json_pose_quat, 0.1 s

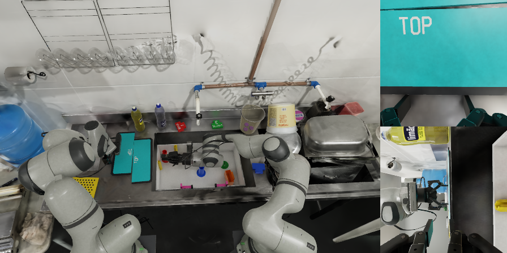R 500 144 21, 13 99 -1, -1 -1 -100, 30. L 529 465 1, 0 0 -100, -100 -1 0, 84. Camera -122 16 1250, 56 -3 -83, -5 -100 0
{"right": {"position": [0.500, 0.144, 0.021], "rotation": [0.704, -0.708, 0.048, -0.042], "gripper": 0.030}, "left": {"position": [0.529, 0.465, 0.001], "rotation": [0.000, -0.709, 0.705, 0.000], "gripper": 0.084}}

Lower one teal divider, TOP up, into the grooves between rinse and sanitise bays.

{"left": {"position": [0.524, 0.445, 0.001], "rotation": [-0.001, -0.709, 0.705, -0.001]}}
